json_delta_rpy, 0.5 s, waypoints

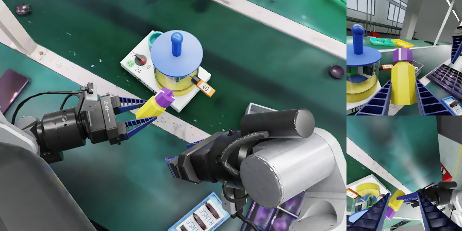R 285 24 226, -23 42 -88, -95 11 30, 55. L 309 151 173, 90 -43 -1, -41 -87 26, 42. Camera 188 -68 869, 21 24 -95, 75 -66 0

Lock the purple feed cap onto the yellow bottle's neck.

{"right": {"position": {"x": -0.2, "y": 0.0, "z": 0.7}, "grip": 0.54}, "left": {"position": {"x": 35.5, "y": 59.3, "z": 30.5}, "rotation": {"roll": -13.3, "pitch": 17.5, "yaw": 28.5}, "grip": 0.29}}
